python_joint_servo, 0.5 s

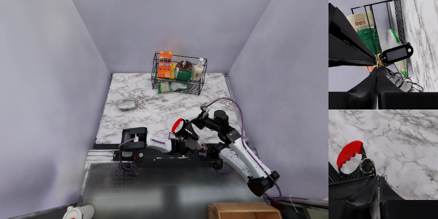R joints 27 33 32 -24 -21 5, 184 -136 185, 58 71 -40, 69 -69 -23, 3. L joints -90 104 55 28 -54 78, 162 -119 169, 81 -55 -21, -12 20 -97, 1. Camera -162 59 956, 49 -1 -87, -1 -100 1
right.servo_j([0.475, 0.575, 0.552, -0.412, -0.366, 0.079])
right.gripper.move(0.003)
left.servo_j([-1.568, 1.820, 0.961, 0.491, -0.945, 1.368])
left.gripper.move(0.001)

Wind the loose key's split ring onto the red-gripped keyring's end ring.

right.servo_j([0.522, 0.829, 0.806, -0.675, -0.323, 0.005])
right.gripper.move(0.000)
left.servo_j([-1.577, 1.841, 0.925, 0.585, -0.945, 1.504])
left.gripper.move(0.000)
